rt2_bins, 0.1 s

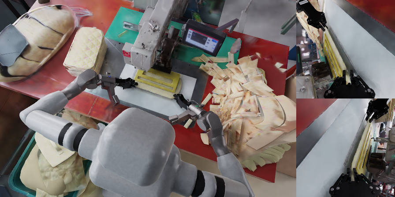R 416 -57 25, 48 70 -53, 38 38 84, 8. L 410 187 24, 39 -76 -52, -33 41 -85, 12. Camera -20 -46 1050, 34 12 -93, 34 -94 0

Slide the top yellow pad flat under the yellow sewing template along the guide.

0 129 128 128 128 128 128 232 129 128 128 128 128 128 223
